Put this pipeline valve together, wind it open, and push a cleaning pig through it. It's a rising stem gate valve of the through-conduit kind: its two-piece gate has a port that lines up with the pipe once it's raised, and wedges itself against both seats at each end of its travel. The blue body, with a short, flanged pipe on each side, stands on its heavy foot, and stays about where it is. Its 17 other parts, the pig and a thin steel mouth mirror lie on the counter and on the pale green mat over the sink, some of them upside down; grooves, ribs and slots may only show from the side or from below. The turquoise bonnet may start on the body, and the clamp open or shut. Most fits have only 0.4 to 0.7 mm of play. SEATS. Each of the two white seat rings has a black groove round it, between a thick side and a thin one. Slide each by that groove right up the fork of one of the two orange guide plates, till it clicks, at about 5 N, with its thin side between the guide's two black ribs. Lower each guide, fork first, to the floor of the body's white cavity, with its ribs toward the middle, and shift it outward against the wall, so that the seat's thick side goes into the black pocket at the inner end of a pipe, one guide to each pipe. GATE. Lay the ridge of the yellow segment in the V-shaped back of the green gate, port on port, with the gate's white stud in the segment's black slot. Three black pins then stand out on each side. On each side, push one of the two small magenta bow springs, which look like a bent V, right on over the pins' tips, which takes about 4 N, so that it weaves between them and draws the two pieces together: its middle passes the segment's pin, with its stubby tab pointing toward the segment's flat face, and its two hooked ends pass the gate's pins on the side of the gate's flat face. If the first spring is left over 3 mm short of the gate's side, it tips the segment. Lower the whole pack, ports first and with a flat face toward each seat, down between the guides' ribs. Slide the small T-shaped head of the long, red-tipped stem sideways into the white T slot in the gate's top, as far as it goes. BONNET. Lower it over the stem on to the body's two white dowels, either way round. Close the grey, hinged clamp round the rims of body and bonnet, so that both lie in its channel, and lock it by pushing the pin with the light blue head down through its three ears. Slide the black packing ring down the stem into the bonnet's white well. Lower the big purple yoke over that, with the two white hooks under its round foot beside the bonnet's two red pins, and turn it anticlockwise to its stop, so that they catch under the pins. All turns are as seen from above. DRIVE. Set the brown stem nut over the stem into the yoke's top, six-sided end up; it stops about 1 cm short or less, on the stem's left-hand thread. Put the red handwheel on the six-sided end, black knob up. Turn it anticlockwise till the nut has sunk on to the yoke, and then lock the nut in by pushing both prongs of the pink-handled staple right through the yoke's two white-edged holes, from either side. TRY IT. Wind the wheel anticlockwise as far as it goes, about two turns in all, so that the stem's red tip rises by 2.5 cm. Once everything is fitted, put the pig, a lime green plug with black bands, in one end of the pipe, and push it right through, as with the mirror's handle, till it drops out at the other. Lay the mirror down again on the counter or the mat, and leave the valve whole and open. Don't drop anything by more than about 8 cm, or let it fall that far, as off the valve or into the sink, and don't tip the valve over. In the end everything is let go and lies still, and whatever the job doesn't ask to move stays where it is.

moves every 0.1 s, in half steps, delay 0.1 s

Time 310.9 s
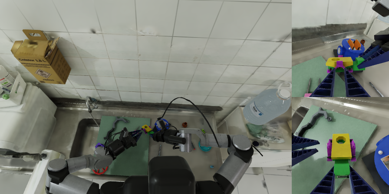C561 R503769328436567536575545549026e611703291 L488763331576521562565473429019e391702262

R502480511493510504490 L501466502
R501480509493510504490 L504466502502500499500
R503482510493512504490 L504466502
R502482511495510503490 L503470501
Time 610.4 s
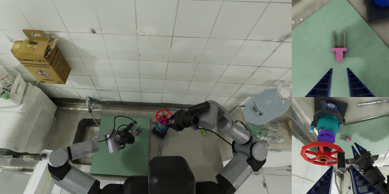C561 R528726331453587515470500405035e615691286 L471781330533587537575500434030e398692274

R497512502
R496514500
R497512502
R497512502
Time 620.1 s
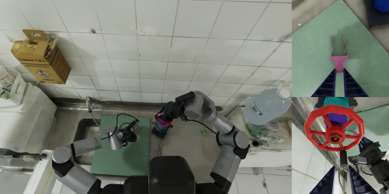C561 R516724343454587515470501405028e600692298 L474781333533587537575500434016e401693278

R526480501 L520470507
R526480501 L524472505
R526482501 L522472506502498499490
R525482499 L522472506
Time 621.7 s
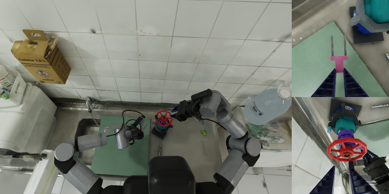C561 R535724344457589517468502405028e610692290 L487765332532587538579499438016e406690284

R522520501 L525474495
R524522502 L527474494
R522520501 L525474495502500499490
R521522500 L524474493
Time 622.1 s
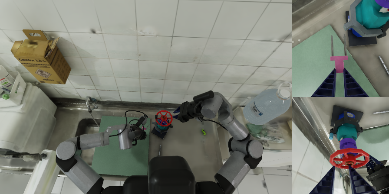C561 R539728344457589517469503405028e613694288 L491761331531587539580498440016e409688286

R515514498499502498500 L519480496502500499490
R513516499 L519482496502498499490e509504508
R516520500 L521480493e511504512
R519526501501500497500 L526478490
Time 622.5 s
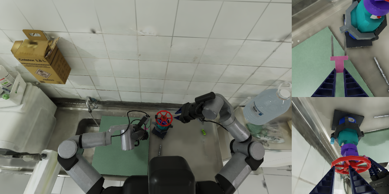C561 R542732344458589517468503405028e615695286 L494757329530587539581499441016e411688288

R519526501 L525478491502498499490
R518526499 L526476492
R520526498 L526476492
R518524499501500497500 L526476492502500499490
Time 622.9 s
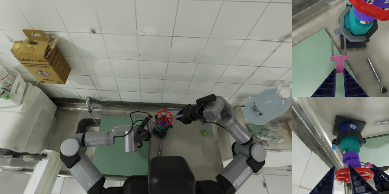C561 R545737344459590517468504405028e617697284 L498754327530587540582499442016e414687291

R512514500 L518482495
R509512499 L519482496
R512516500 L524480493502498499490
R513518499 L527478494
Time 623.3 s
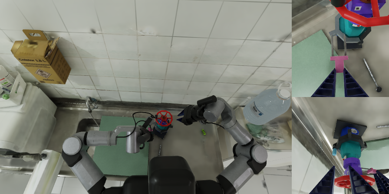C561 R547740344460590518468504405028e618698283 L501751326529587540582499443016e418685292

R512516497499502498500 L525478495502498499490
R511516498 L521480497
R509514499 L521482497
R509514499 L519484496503498501490
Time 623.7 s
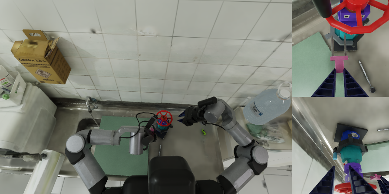C561 R549743344460590518468504406028e619699282 L505748324528587541583499444016e422684294

R509512499 L517484497
R508510498 L517484497
R506506499 L512488500
R504502500 L512488500e510506506
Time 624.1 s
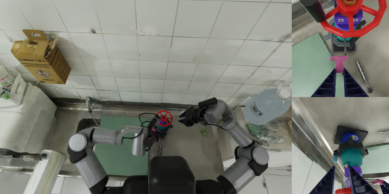C561 R550745344461590518468504406028e620699281 L507747324527587541583500445016e425683296

L512488500e511506507
L514490501502498499490
L513490502
L512490500
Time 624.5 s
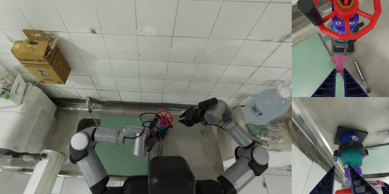C561 R550745344461590518468504405028e620699281 L509745323527587542584500446016e426683297

L510490501
L510490501
L510490501
L510490501
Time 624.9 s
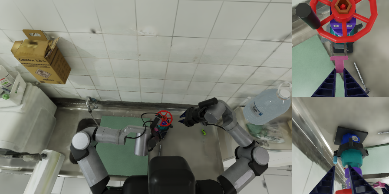C561 R550745344461590518468504406028e620699281 L510744323527587542584500446016e428682297

L510490501
L510490501502498499490
L512490500
L512490500
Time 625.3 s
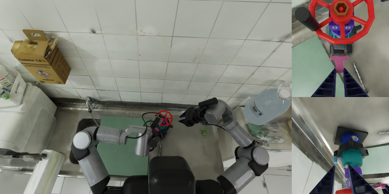C561 R550745344461590518467504406028e620699281 L511744323526587543585501447016e429682298

L510490501
L510490501
L507492500
L504494500
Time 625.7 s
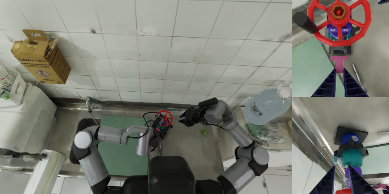C561 R550745344461590518467504406028e620699281 L512743323526587543585501447016e430681298

L504494500
L504494500
L504494500
L503498501
hold
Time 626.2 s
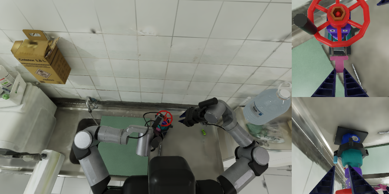C561 R550745344461590518467504406028e620699281 L512742324527586543585501447016e431681298

hold
L502500503
L503500505498502501490
L501500506
L502500508
L504502507500502500490
L503502505
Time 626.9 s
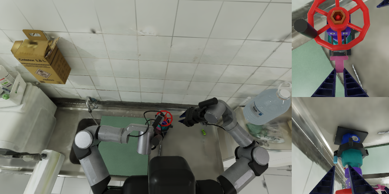C561 R550745344461590518467504406028e620699281 L513742325527587542584501445016e431681298

L501504506
L501504506
L501504506
L503504505
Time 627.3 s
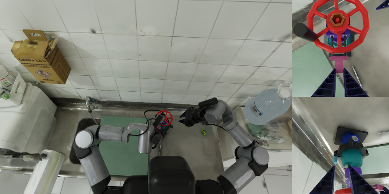C561 R550745344461590518467504406028e620699281 L514742326527587542584501445016e432682299

L504502507
L504502507
L500502504
hold
